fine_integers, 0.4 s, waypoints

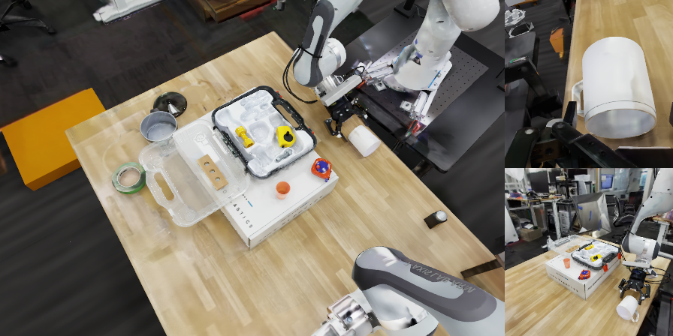R 313 24 39, -1 88 -47, 96 -13 -26, 89. Camera 1001 268 1027, -30 -34 -89, -75 66 0
31295,2382,3895,-17215,-12858,-7622,8862

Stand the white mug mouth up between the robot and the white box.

30877,3519,2870,-17307,-13224,-7515,8833
